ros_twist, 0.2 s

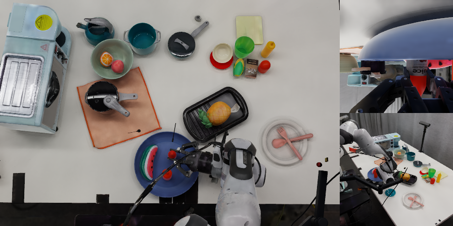R 425 -88 59, 23 90 -37, -97 25 1, 29. Camera 302 -82 1384, 21 1 -98, 2 -100 0

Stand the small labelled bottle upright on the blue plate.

twist: {linear: {x: -0.003, y: -0.001, z: 0.002}, angular: {x: 0.01, y: -0.01, z: 0.01}}
gripper: {position: 0.050}
